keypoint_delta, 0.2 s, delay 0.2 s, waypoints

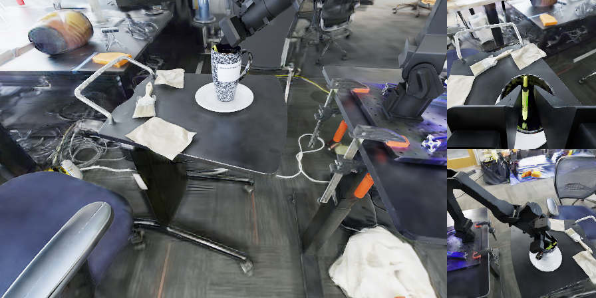R 9 193 632, -68 62 38, 49 0 87, 17. Camera 376, 0 69 72, 100 -1 0

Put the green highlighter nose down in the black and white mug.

R512464494472499451527500547
